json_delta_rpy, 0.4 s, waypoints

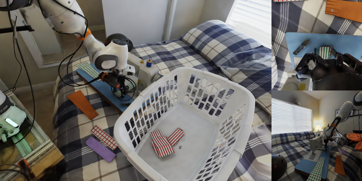R 512 -229 80, -7 4 -100, 2 100 4, 66. Camera 91 -713 732, 55 45 -70, 65 -76 2

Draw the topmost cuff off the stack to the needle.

{"arm": {"position": {"x": -1.5, "y": 2.2, "z": 3.1}, "rotation": {"roll": 0.0, "pitch": -0.1, "yaw": 0.0}}}
